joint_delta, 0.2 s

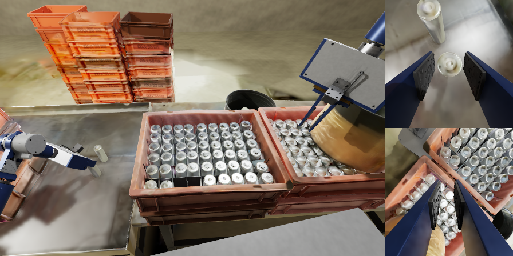R joints 21 34 7 -91 118 106 -81, 379 -356 411, -6 27 -96, 82 56 11, 16. L joints -114 -83 107 -88 -21 84 16, 633 327 70, 37 -25 -90, -56 -83 -1, 38. Torso joints 548. Base. Head -12 46. Camera 118 -11 721, 69 -14 -71, -20 -98 1

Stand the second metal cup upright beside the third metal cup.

R500500500500500500500499 L491500500489498517496499 B500500500
